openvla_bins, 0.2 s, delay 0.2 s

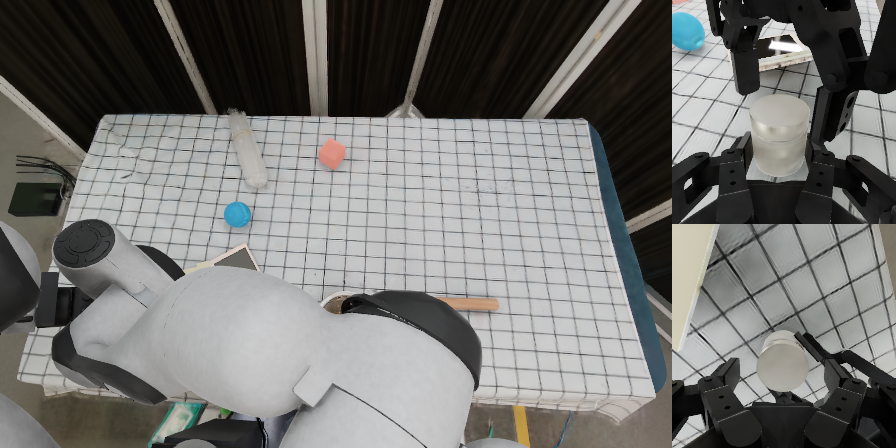R -414 152 739, -30 39 87, -54 68 -49, 74. L -436 170 773, 78 9 62, 18 91 -36, 45. Camera 830, 1 -38 -92

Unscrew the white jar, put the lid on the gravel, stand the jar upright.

128 128 128 128 128 128 223 128 128 128 128 128 128 14
